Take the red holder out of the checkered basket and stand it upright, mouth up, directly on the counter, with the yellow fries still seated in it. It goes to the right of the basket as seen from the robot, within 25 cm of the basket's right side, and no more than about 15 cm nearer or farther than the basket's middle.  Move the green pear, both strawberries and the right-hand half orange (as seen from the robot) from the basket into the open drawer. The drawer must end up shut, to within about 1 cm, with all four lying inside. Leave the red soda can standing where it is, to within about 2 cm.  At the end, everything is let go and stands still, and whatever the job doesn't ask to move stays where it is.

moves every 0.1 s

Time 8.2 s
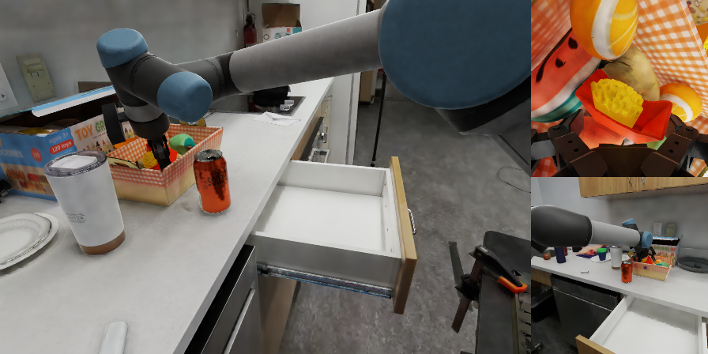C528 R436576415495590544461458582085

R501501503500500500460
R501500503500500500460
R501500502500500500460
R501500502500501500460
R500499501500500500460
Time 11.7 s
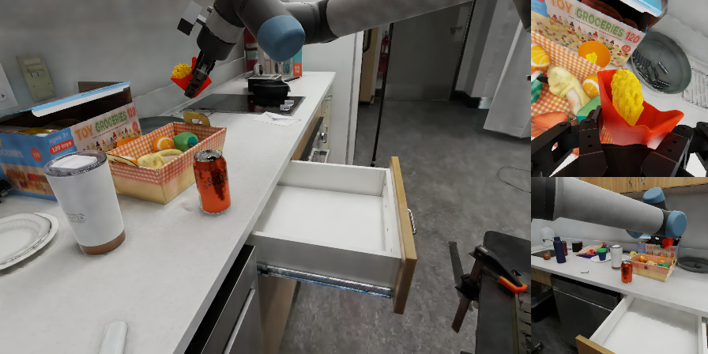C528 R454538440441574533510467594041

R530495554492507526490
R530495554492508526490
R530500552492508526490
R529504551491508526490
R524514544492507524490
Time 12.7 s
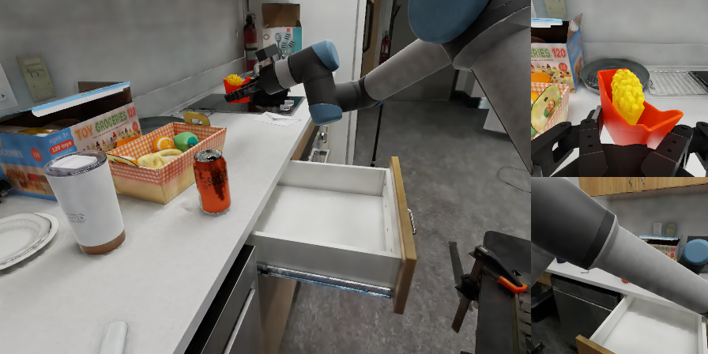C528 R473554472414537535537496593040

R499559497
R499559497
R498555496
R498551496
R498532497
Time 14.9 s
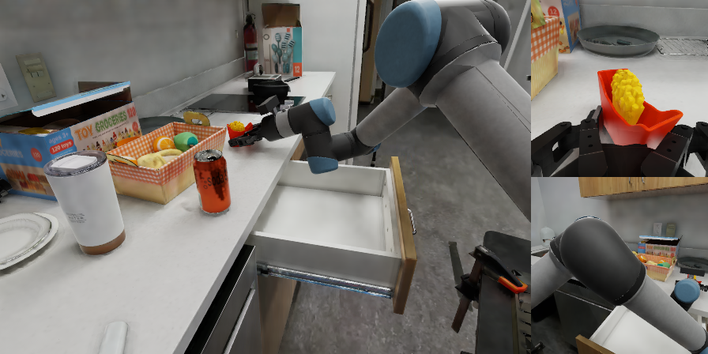C528 R473585471414537535537496593040

R500499501501500500540
R500499500501500500540
R500499500500500500540
R500500500500500500537
R500500500500500500525
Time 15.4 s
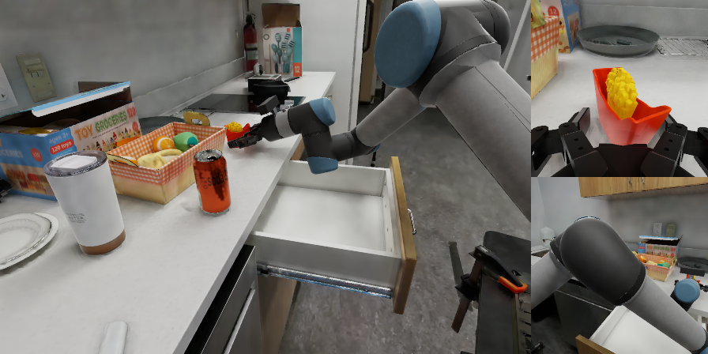C528 R473585471414537536537496593077

R500499500501500500514
hold
hold
hold
hold
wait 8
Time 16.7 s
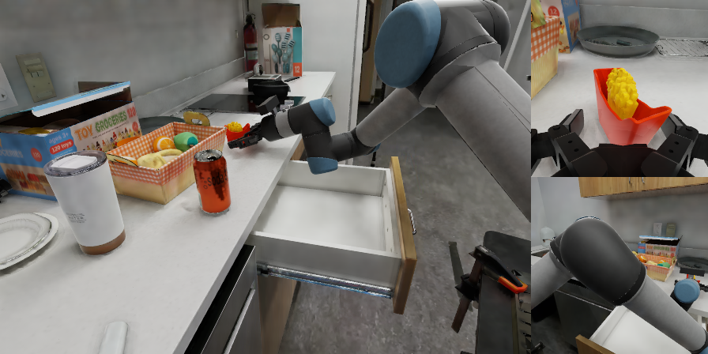C528 R473585471414537536537495593085

hold
hold
hold
hold
R510492498
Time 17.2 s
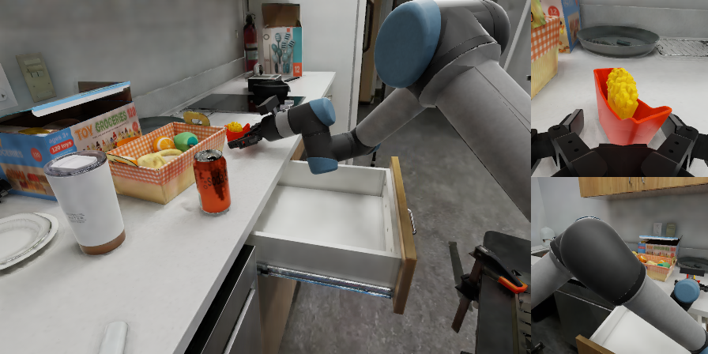C528 R473584471414537536537495593085

R519484495
R527477493
R527475493
R523470494
R519464496
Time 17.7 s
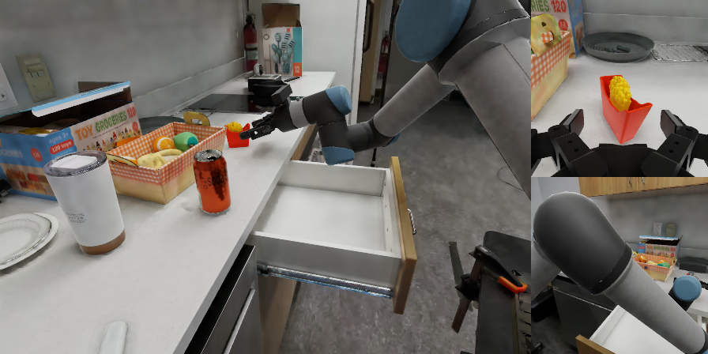C528 R483575467414537536537495593085

R513451498
R511442499
R503440495
R499444491
R490460484495506495500
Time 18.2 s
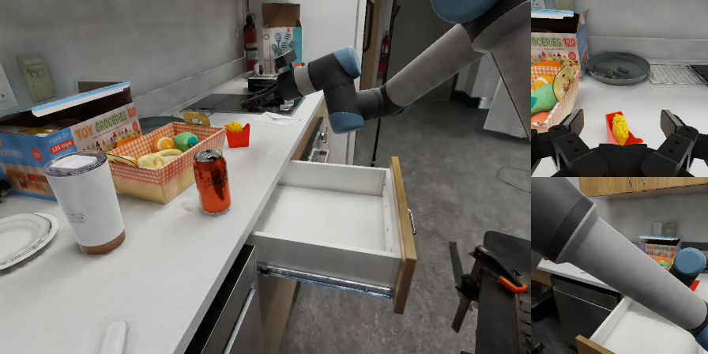C528 R484552464415537536537496593085

R485471480491511489500
R476487472487516484495
R471493468486517483495
R466500463486518483493
R465500462486518483500
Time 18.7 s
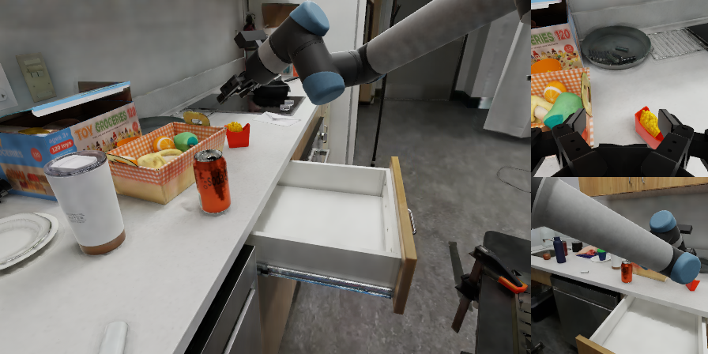C528 R472549451437564544558502581079

R464501462486517483495
R464501462485518483500
R464503462486518483495
R464505461486518482500
R467505465487516484500
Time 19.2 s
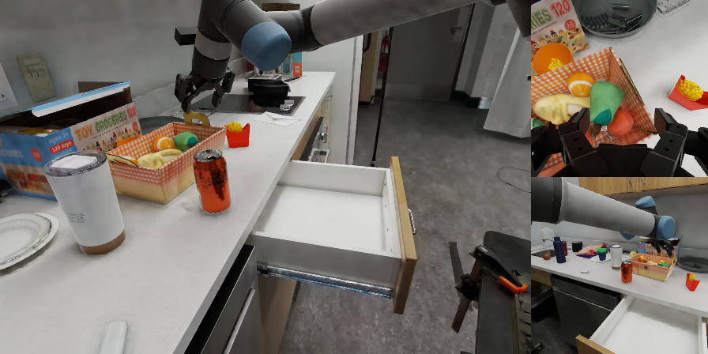C528 R456550434469587539579500562072

R470506469488514486500
R483505482493509492500
R492504493497504496500
R500503501
R499502501
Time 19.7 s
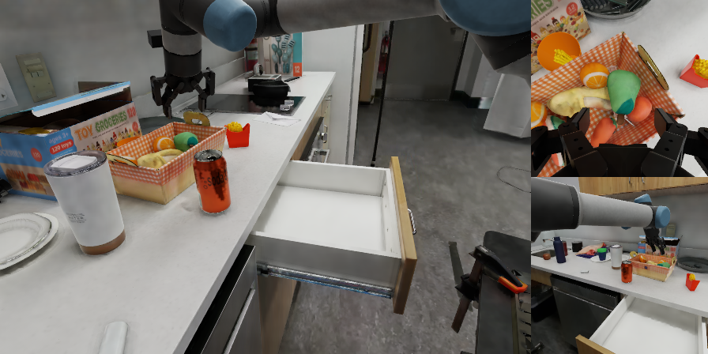C528 R450551428481592534584497553072

R500502500
R500502501
hold
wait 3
R498513507495501500500
R496525515490502500500
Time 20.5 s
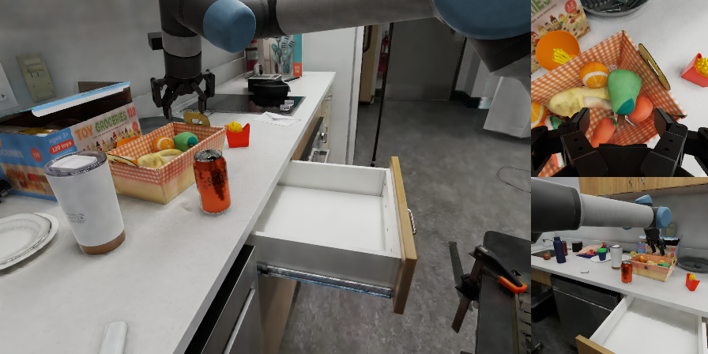C528 R449553429481593531585499553072

R495533519488503500500
R495531517490503499500
R496528512495502499500
R495526509
R496523506
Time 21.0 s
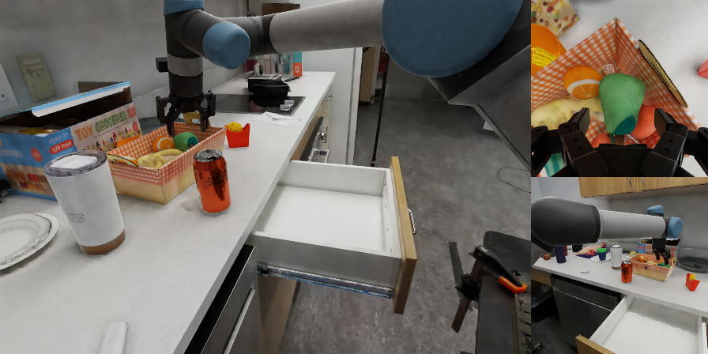C528 R447566435483596522586504550072

R496521506
R497519505
R497519505
R499513503
R500507502
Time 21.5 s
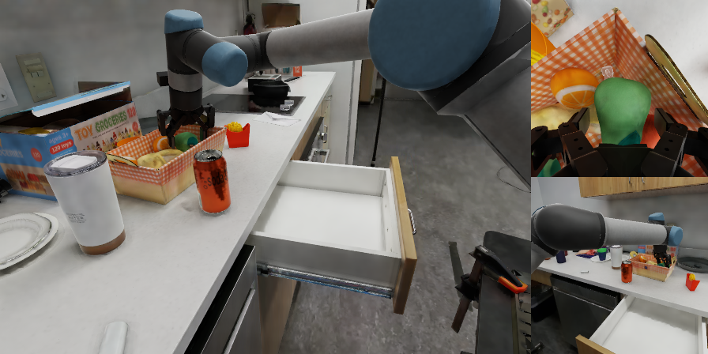C528 R446574437483596522586504550072

R501501501500500501460
R500500501500500501460
R500500501500500500460
R500498501500500500460
R501499501500500500460
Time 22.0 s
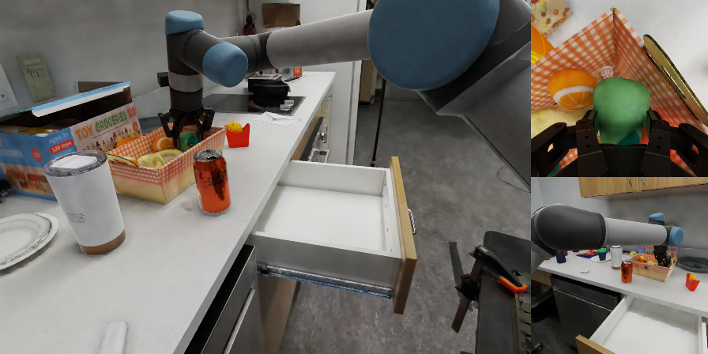C528 R446574437483596522586504550047

R500500500500500501460
R500499500500500500460
R500498500
R500498500
hold
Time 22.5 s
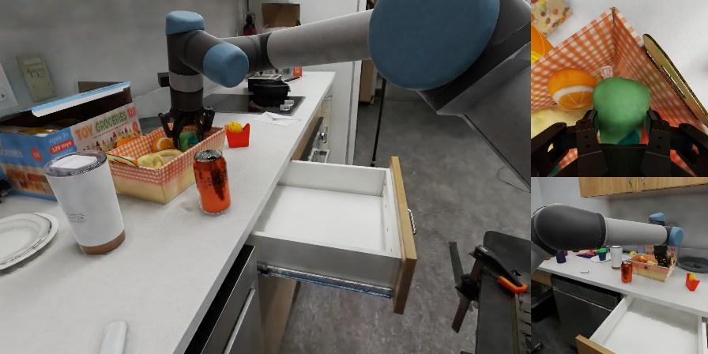C528 R446574437483596522586504550047

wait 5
R502488498
R504477496
R504460495
R502452497
R502439497
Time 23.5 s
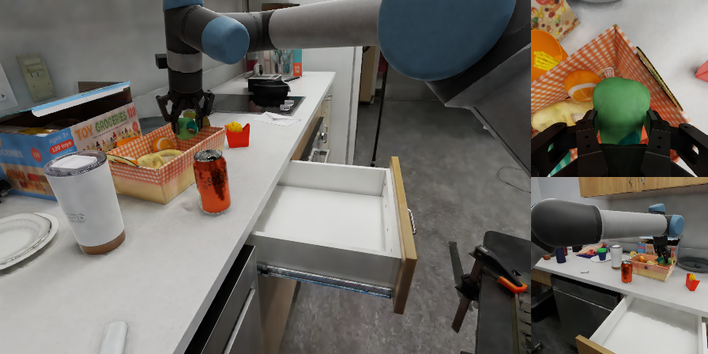C528 R447561436483596522586504550047

R502432497
R518435490499500500490
R532443484497500499490
R554468475494500498490
R563483472493500497490
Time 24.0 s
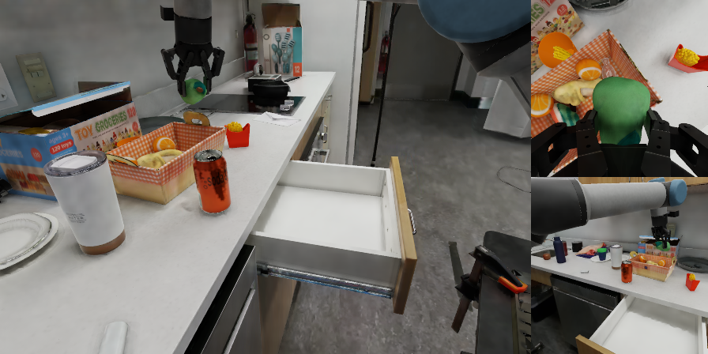C528 R460539429485597517586505550047

R572498469492500496490
R571497470493500496490
R571499470492500496490
R571499470492500496490
R570500470492500496490
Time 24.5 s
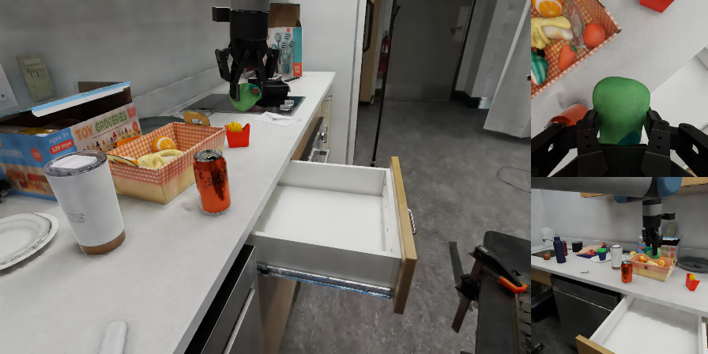C528 R491539414491600504587506549047

R571501469492500495490
R570509470491500495490
R568516470490500495490
R560532474492500496490
R554542476493500496490
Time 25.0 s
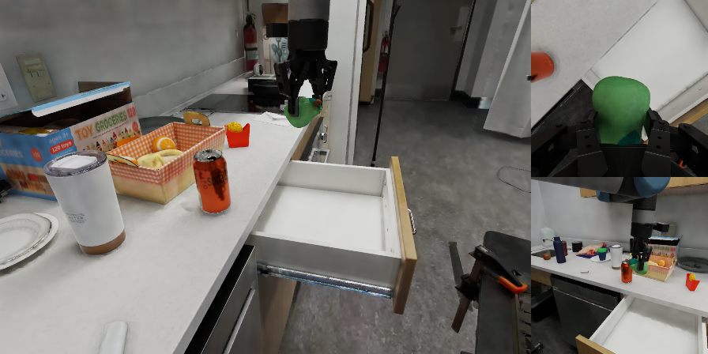C528 R520547401498600491587506549046

R540556483496500498490
R530562488
R515568494
R509569496
R502571499
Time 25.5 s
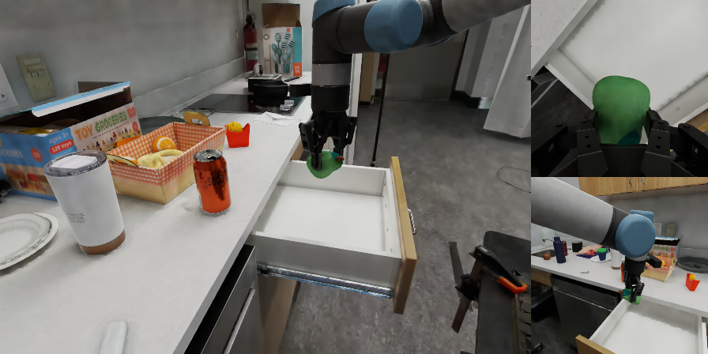C528 R530576396499599488587506548046

R502573499
R501571500
R501569499
R501557499
R501548499
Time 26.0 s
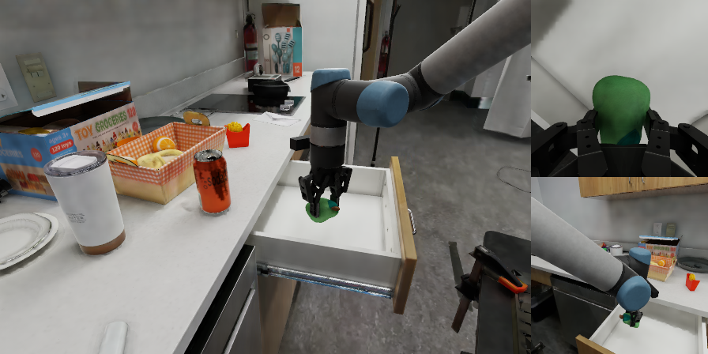C528 R530605396499599488587506548046

R501533499
R501528499
R501523499
R501524499
R501516499500500499526
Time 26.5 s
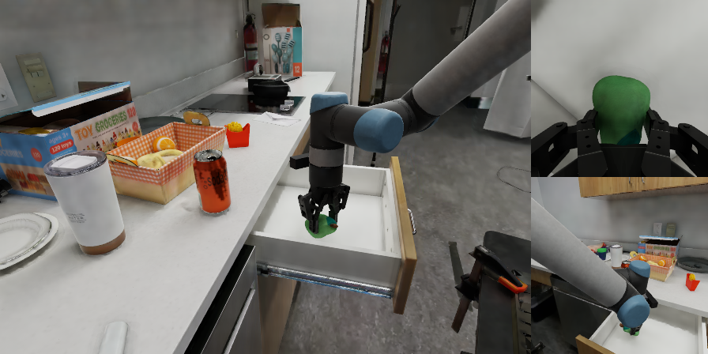C528 R530616396499599488587506548046

R502508498500500499526
R502502498500500500526
R501502498499500500519
R500501499500500500508
hold
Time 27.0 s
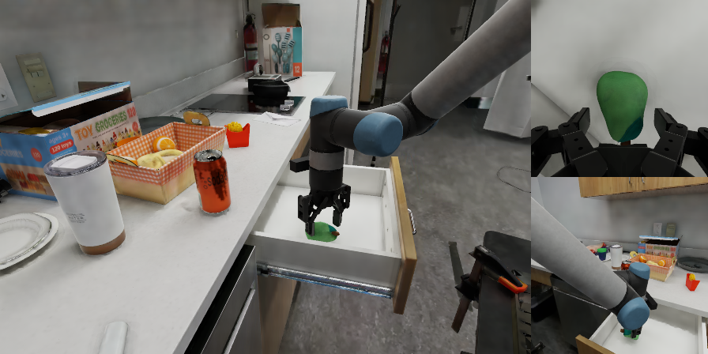C528 R530617396500599488587506548072

hold
hold
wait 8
R500485500
R500470500
R500453501501495501500
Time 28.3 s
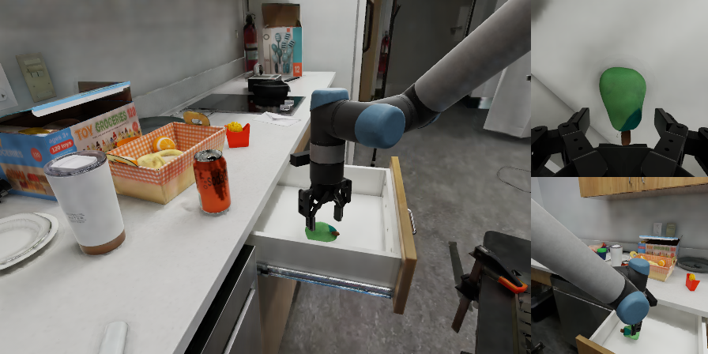C528 R530611396500599488587506549072

R499447502503491503500
R498437502506483506500
R497431502508478507500
R497426503509474508500
R497426503510473508500
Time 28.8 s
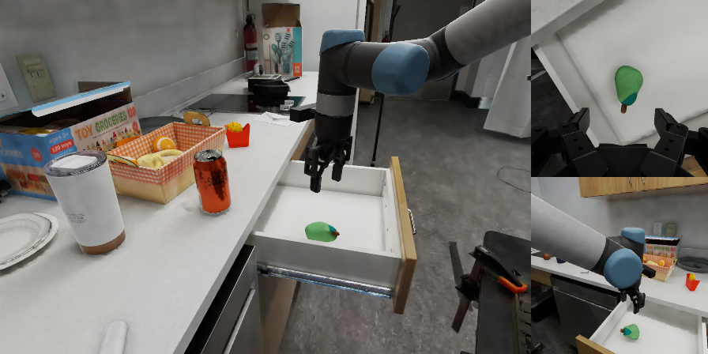C528 R530582396493600497568507573072

R491429505510473508500
R486433507510473508500
R473443513509475508500
R465450515508477509500
R450463520504491509500
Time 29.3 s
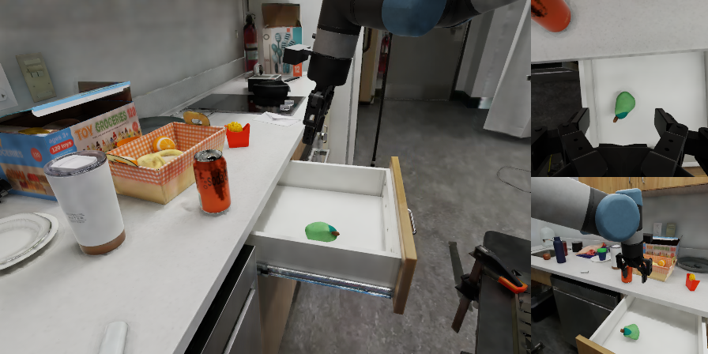C528 R520556401480598506535501594072

R442471522499503510500
R434485525496512509500
R433492526495511509500
R432500526496510507500
R432503527496509507500
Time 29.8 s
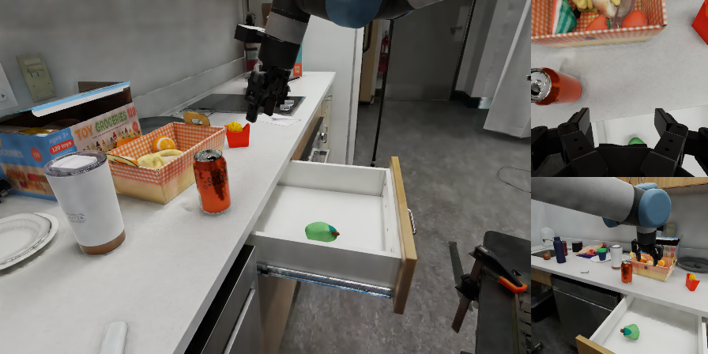C528 R491550412468594505547511588072

R431505526497508507500
R431506527497508507500
R431506526497509507500
R431506527496509507500
R433506526496509507500
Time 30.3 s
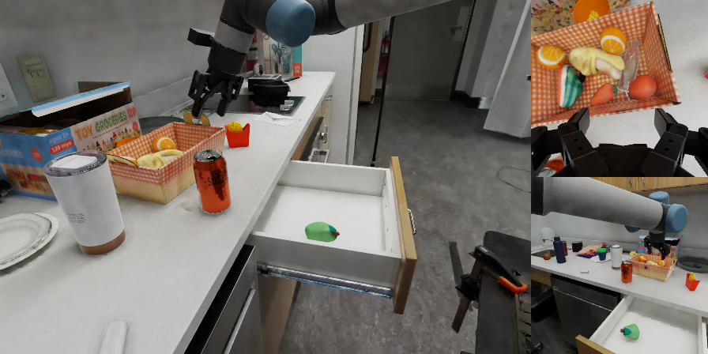C528 R461552425458591506556521580072

R435506525497508507500
R445506521498507505500
R453506517498506505500
R474504510498503502500
R489504504
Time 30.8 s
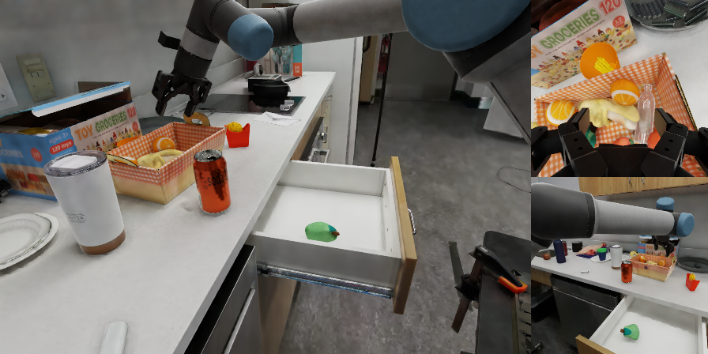C528 R441553433452587507561527574072

R500503501
R499503501
R499502501
R500502501
R500502501
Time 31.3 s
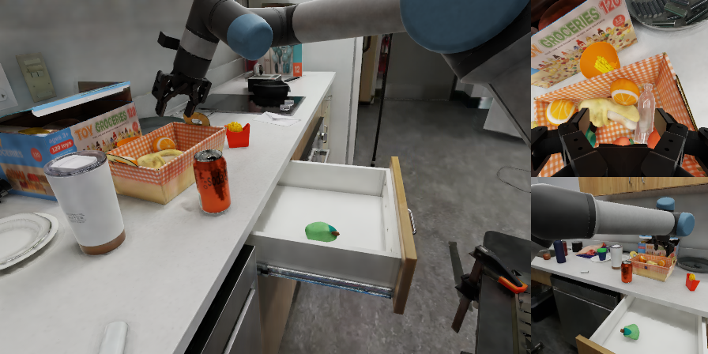C528 R441553433452588507561528574072

hold
hold
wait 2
R495513501505499500500
R489526501509497499500
R485534502511496499500
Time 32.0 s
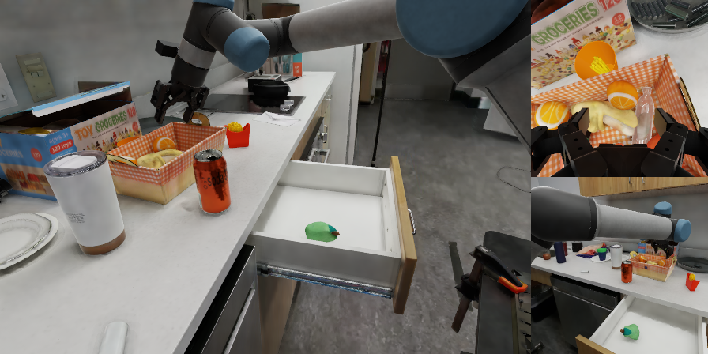C528 R438559434452587512560522577072

R485533502509497499500
R486529502505498499500
R487527502
R488522502
R490519502
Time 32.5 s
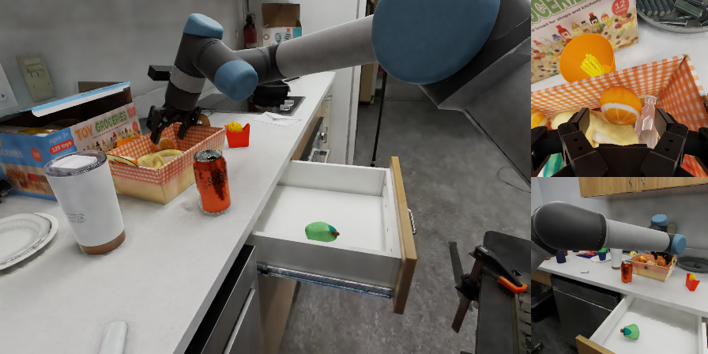C528 R433571435453587516558517579072

R490516502
R490516502
R493510501
R497504500
R499499499500500500460
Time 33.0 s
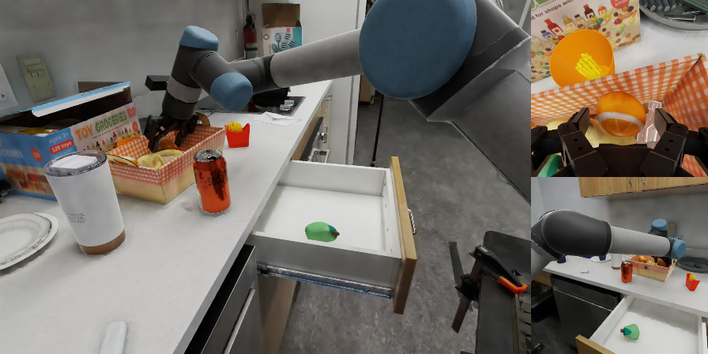C528 R430575436453587516558517579071

R499499499500500500460
R499499499500500500460
R499500499500500500460
R500500499500500500460
R500500500500500500460
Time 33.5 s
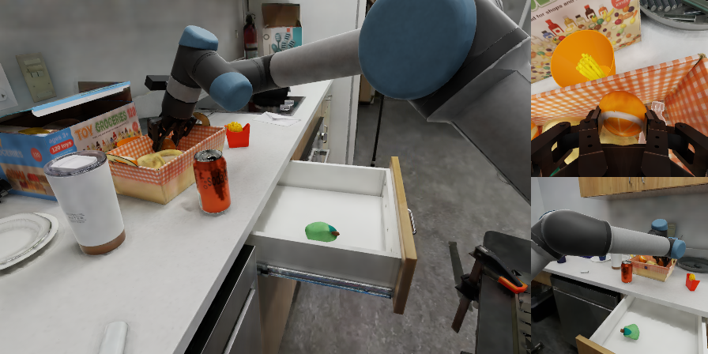C528 R430575436453587516558517579041

R500500500500500500460
hold
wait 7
R505489498
R509479497
R510462497
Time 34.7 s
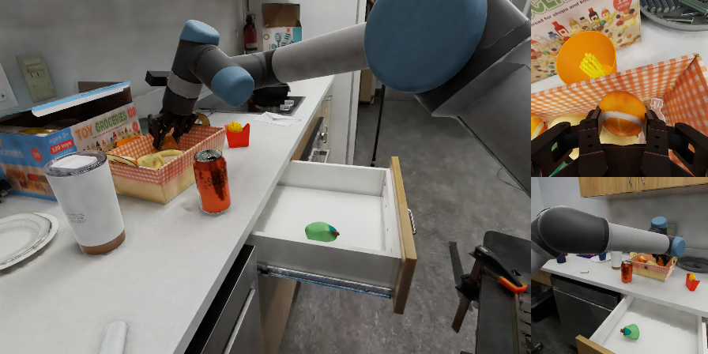C528 R432572435454587516558517579041

R507453499
R505440500
R505432501
R516431499
R528435498
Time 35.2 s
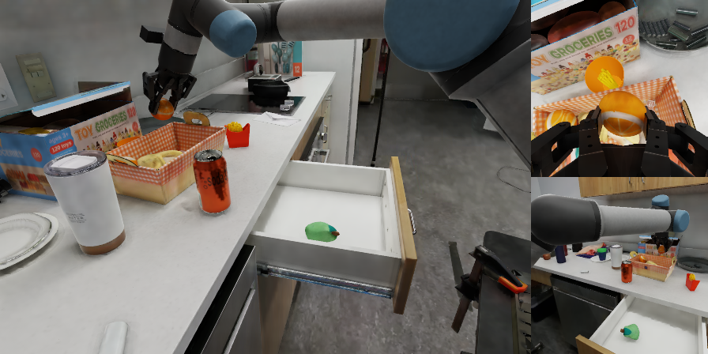C528 R436547434454587515558517579041

R550456494
R564474493
R575491491
R575492491
R575495491
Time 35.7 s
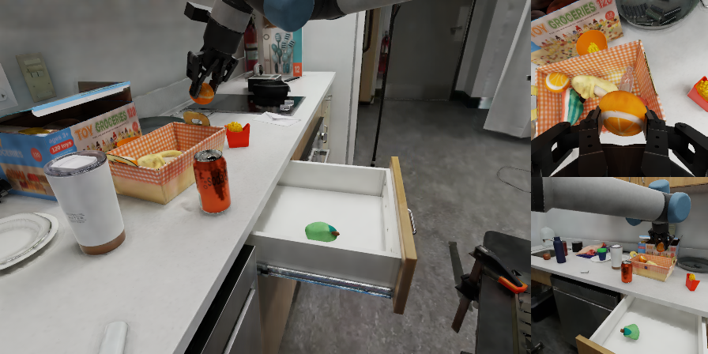C528 R464540429454587515558517579041

R575495491
R575496491
R575497491
R575498491
R575498491
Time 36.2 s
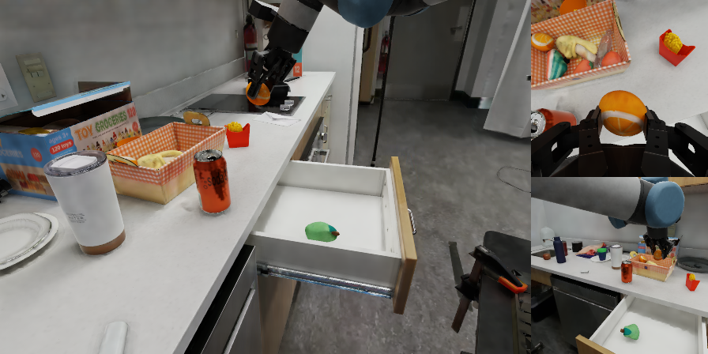C528 R497540423454587515558517579041

R573505490
R572512490
R565527492
R559537493
R544551495
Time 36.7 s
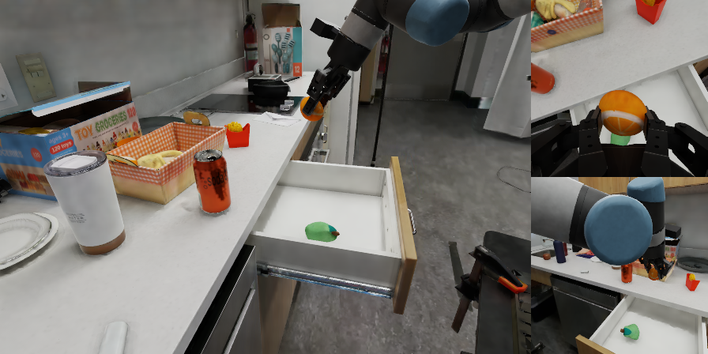C528 R526552418454587515558517579041

R534558496
R518564498
R511567499
R503569500
R502570501
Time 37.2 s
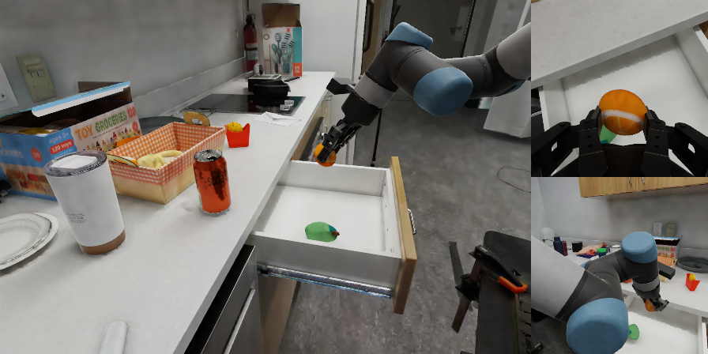C528 R533581417453587516558517580041

R501568501
R501566501
R501554500
R501544500
R501530500
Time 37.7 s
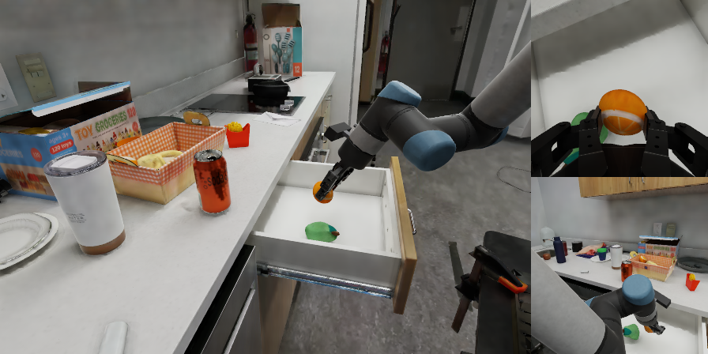C528 R533605417453587516558517580041

R501525500
R501521500
R501521500
R501514501500500501537
R501506501500500501537
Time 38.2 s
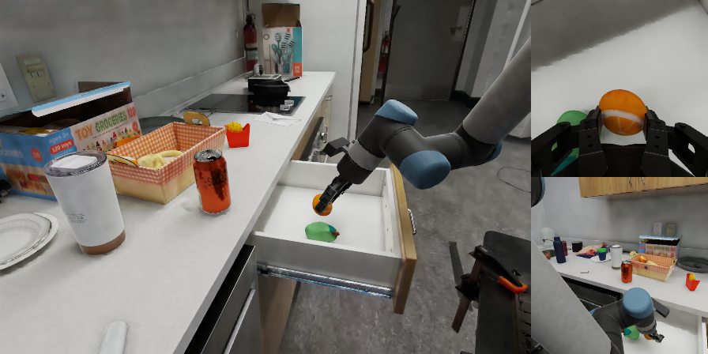C528 R533614417453587516558517580045

R501501500500500500537
R501500500500501500529
R501500500500501500517
R500499501500500500506
hold
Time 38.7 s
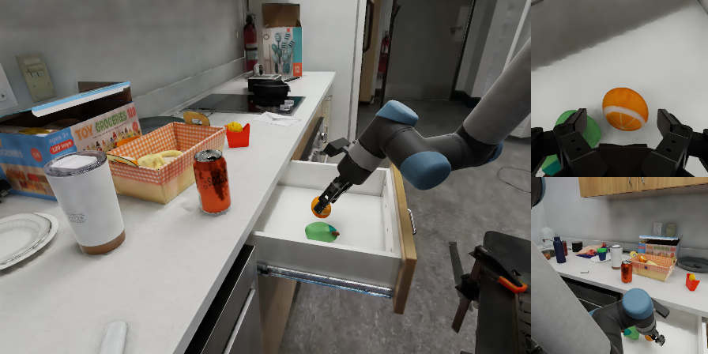C528 R533614417453587516558517579078

hold
hold
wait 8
R500485500
R500470500
R500452500501498498500
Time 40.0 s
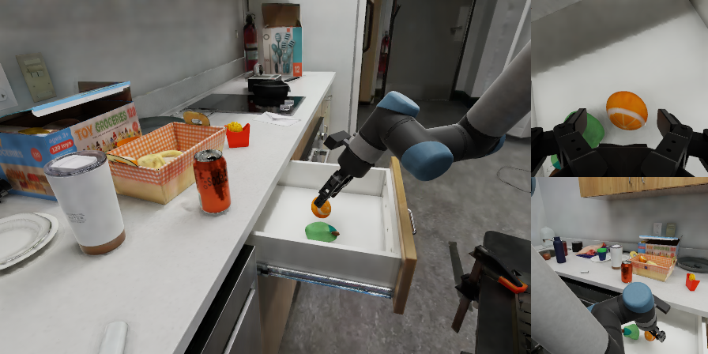C528 R533607417454587516558517580078

R500447500501496496500
R499437501501492492500
R499432501501489489500
R498426501501487487500
R497427500502486487500
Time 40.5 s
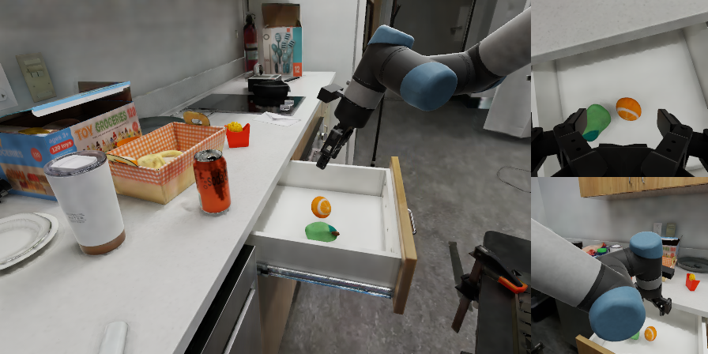C528 R533578417465593510548508587078

R486430499502486487500
R475434497502485486500
R456448495503487485500
R445461494504489486500
R433481492505493488500
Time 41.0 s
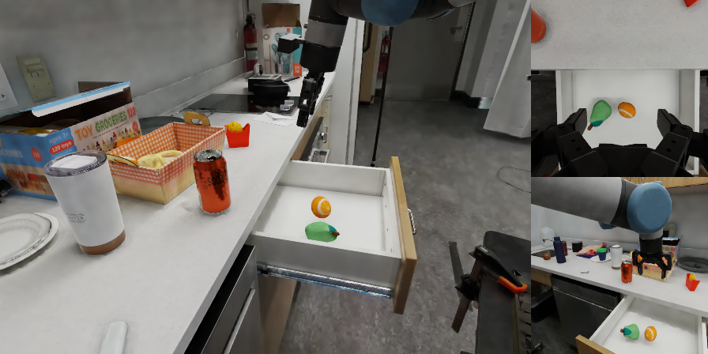C528 R517553416484598509530496595078

R430491492505495490500
R428504491505497491500
R428508492505497491500
R428512492505497492505
R427513492504497492505
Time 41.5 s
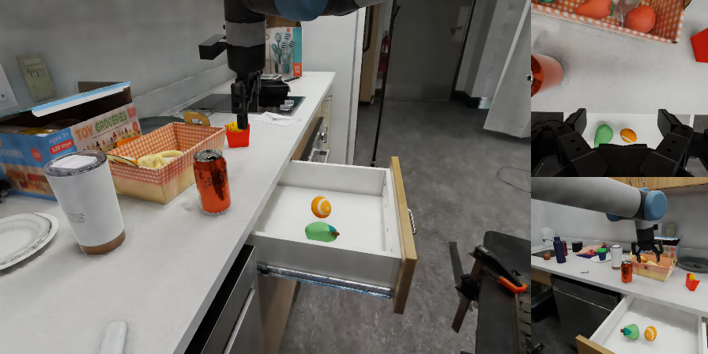C528 R485553413497598517523484596081

R428514492504497492500
R428514492504498492500
R430514492504497492500
R432514492504497492500
R442513493504497493500
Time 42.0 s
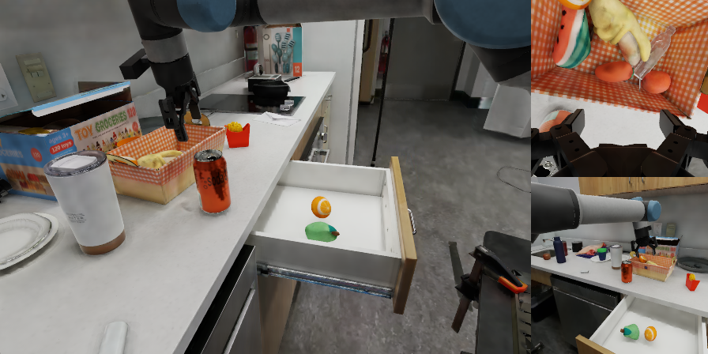C528 R453556411507597524516475596083

R452512494503499494500
R473510497501500497500
R488508499
R500507500
R500504501
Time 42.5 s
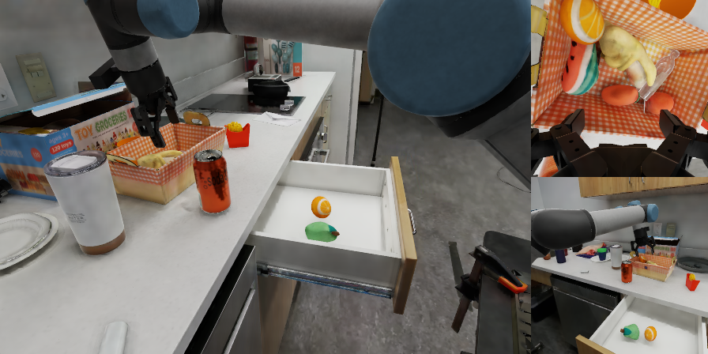C528 R444558410510596526515473595083

R500504501
R500503501
R500504501
R500503501
hold
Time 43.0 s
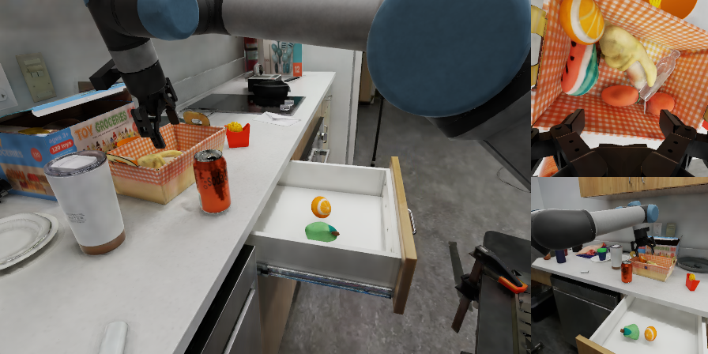C528 R444558410510596526515473595083

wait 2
R503515505
R505528509499501499500
R506537512498502498500
R505533512
R505531510
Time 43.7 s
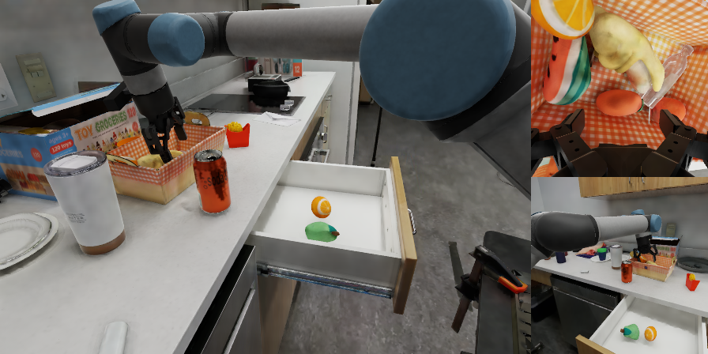C528 R446571414513596524516475595083

R505529508
R503523506
R503520506
R502519505
R503520505
